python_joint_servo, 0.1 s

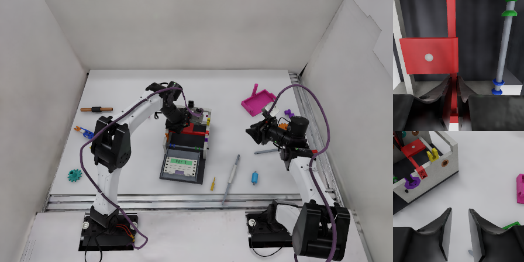R joints -9 61 34 2 -49 -19, 314 -228 179, 69 66 -28, 69 -72 -1, 22. L joints -30 123 107 -64 26 67, 362 50 91, -8 -46 -89, -99 15 1, 8. Camera -170 -14 946, 53 -1 -85, -1 -100 0
right.servo_j([-0.155, 1.071, 0.594, 0.033, -0.857, -0.331])
right.gripper.move(0.022)
left.servo_j([-0.524, 2.141, 1.860, -1.123, 0.456, 1.168])
left.gripper.move(0.008)

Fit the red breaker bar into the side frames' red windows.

right.gripper.move(0.023)
left.servo_j([-0.519, 2.133, 1.829, -1.090, 0.466, 1.173])
left.gripper.move(0.000)
